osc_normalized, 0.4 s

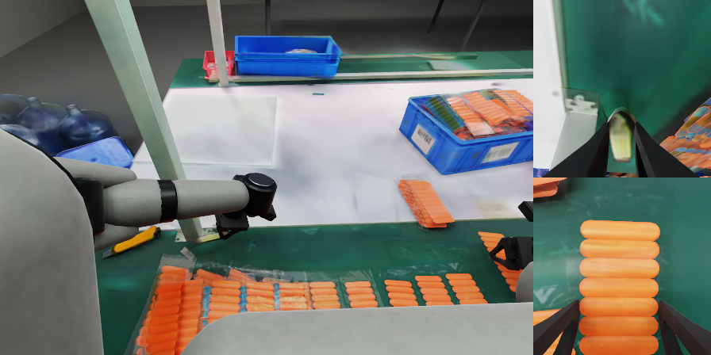R 349 -505 66, 43 -2 -90, -11 -99 -3, 63. L 438 165 64, -8 33 -94, -98 -22 0, 19. Base. Camera 64 60 636, 71 -1 -71, -3 -100 -1

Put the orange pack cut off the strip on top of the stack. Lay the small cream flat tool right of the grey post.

[0.593, 0.203, 0.065, -0.023, 0.004, 0.100, -0.10, 0.199, -0.395, 0.032, -0.001, -0.024, 0.261, 0.93, 0.000, 0.000, 0.000]
